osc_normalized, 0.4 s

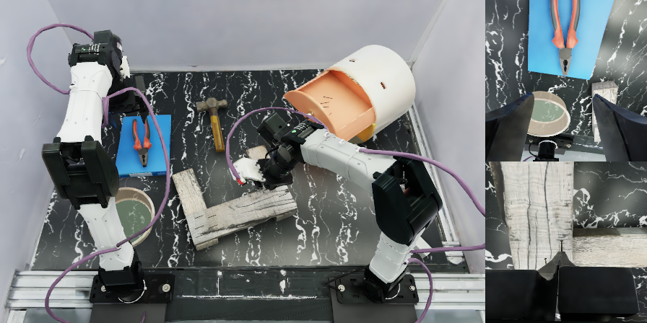R 251 -41 83, -11 41 -90, 94 35 4, 0. L 399 336 187, 27 7 -96, 24 -97 -1, 72. Camera -172 33 944, 50 0 -86, 1 -100 0

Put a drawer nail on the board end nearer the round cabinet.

[0.003, 0.000, -0.003, -0.004, 0.009, -0.004, 1.00, 0.000, 0.000, 0.000, 0.000, 0.000, 0.000, -0.57]
